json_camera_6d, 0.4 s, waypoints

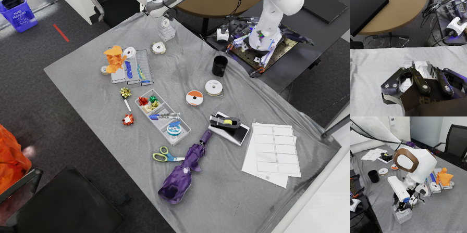R -33 -628 1417, 50 6 87, 61 69 -39, 37. Camera 1129, 0 -45 -89
{"arm": {"position": [-0.033, -0.628, 1.417], "rotation": [0.618, -0.724, -0.306, 0.610, 0.688, -0.394], "gripper": 0.037}}

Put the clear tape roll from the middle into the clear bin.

{"arm": {"position": [-0.040, -0.609, 1.446], "rotation": [0.636, -0.719, -0.281, 0.607, 0.691, -0.392], "gripper": 0.000}}
